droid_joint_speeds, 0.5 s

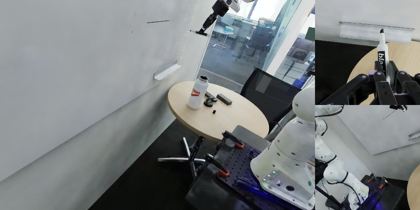R joints -29 7 -4 -104 20 126 123, 589 -315 506, 38 10 -92, 22 -97 -1, 16. Camera 165 678 685, 42 -71 -56, -77 -61 19

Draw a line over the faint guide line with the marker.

[0.00, 0.00, 0.00, 0.01, 0.00, 0.00, 0.00, 1.00]
